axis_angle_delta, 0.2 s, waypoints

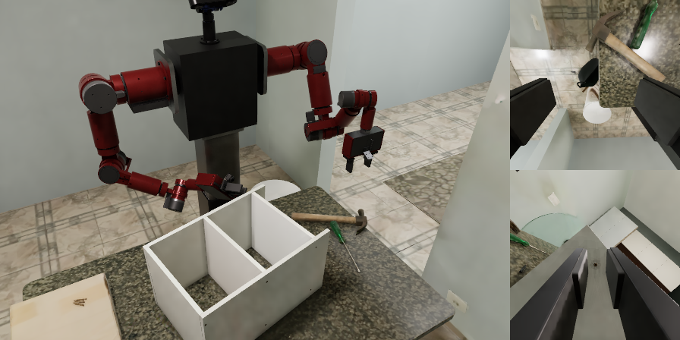R 314 -44 224, 82 52 26, 14 -61 78, 18. L 378 427 217, 0 -2 -100, -1 -100 2, 78. Camera 1285 -494 1039, -73 38 -56, 46 89 0

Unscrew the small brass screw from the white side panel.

right position: 1.7 0.5 0.0; rotation: 0.98 0.20 0.00 12.6; gripper: 1.7
left gripper: 7.8
